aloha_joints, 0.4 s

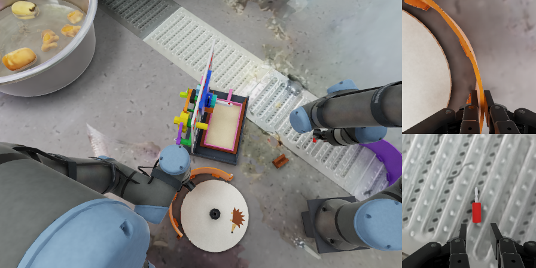R joints -70 -114 -134 -190 -80 220, 316 -454 72, 24 -10 -97, -37 -93 0, 28. L joints -120 -105 -152 -13 90 -162, 192 117 86, 0 0 -100, 75 66 0, 9. Camera 43 84 973, 34 -6 -94, -8 -100 3
[-2.090, -1.839, -2.658, -0.223, 1.569, -2.826, 0.10, -1.221, -1.994, -2.342, -3.316, -1.394, 3.839, 0.32]

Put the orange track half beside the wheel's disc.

[-2.140, -1.842, -2.651, -0.228, 1.569, -2.875, 0.09, -1.221, -1.994, -2.342, -3.316, -1.394, 3.839, 0.33]
